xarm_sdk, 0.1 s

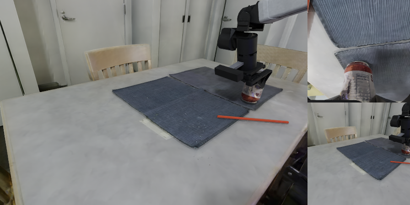R 414 -179 85, -11 -34 -94, 98 -21 -4, 62. Camera 198 513 310, 66 -59 -47, -65 -76 4
arm.set_servo_cartesian([413.9, -179.2, 84.7, -177.6, 20.6, 78.9])
arm.set_gripper_position(713)

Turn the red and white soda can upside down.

arm.set_servo_cartesian([419.5, -184.0, 78.3, -180.4, 23.7, 77.4])
arm.set_gripper_position(660)
